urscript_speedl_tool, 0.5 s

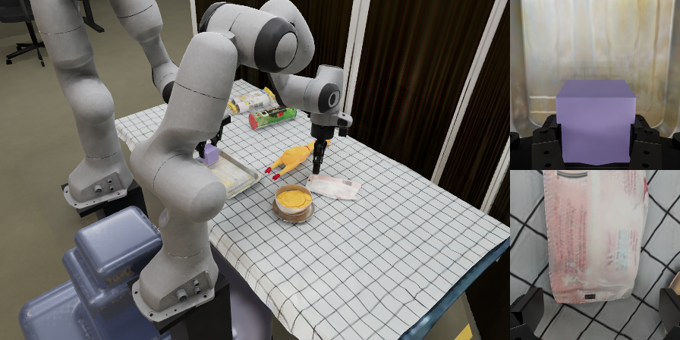R 214 790 1029, -5 97 -24, -27 -25 -93, 83. L -164 795 1125, 0 100 -2, -71 -1 -71, 41. Camera 862, 0 62 79, 100 0 0

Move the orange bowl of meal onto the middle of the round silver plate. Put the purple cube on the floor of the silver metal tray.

speedl(in_tool([0.000, -0.002, 0.007, 0.01, 0.00, 0.00]), a=5) # right
rq_move(6) # right
speedl(in_tool([0.002, 0.002, 0.011, 0.00, 0.00, 0.01]), a=5) # left
rq_move(251) # left
